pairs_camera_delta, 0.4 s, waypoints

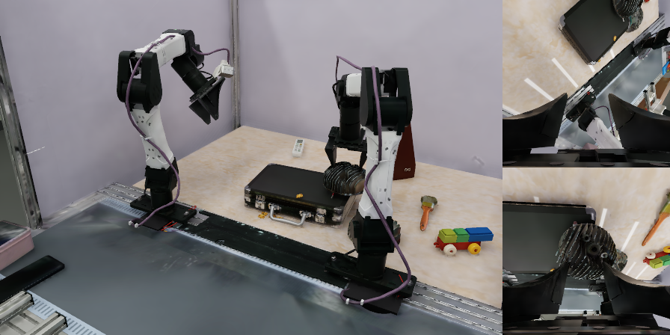R 277 -3 1256, 13 77 62, 92 13 -36, 73. L -116 -153 1304, 65 73 21, 36 -5 -93, 84. Camera 670, 0 -91 -42

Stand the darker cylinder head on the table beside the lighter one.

R: position x=+61 y=-25 z=-6 rotation rx=+7.4 ry=-1.2 rz=-1.0 grip=-41 | L: position x=+0 y=+0 z=+0 rotation rx=+0.0 ry=+0.0 rz=+0.0 grip=-1
